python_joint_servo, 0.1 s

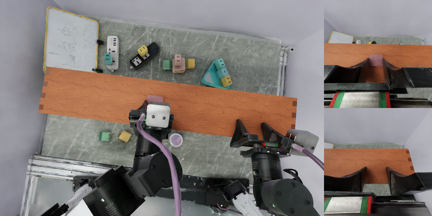R joints 30 61 83 -45 32 13, 292 -237 387, 94 -9 -34, -9 -100 0, 66. L joints -55 95 110 -45 -46 -21, 339 26 388, 94 -7 -35, -8 -100 -1, 44. Camera 298 8 853, 7 -1 -100, 2 -100 1
right.servo_j([0.516, 1.072, 1.440, -0.791, 0.562, 0.233])
right.gripper.move(0.066)
left.servo_j([-0.964, 1.660, 1.926, -0.777, -0.809, -0.369])
left.gripper.move(0.044)

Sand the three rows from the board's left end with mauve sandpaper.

right.servo_j([0.517, 1.089, 1.425, -0.891, 0.551, 0.232])
left.servo_j([-0.938, 1.655, 1.891, -0.857, -0.813, -0.338])
left.gripper.move(0.029)
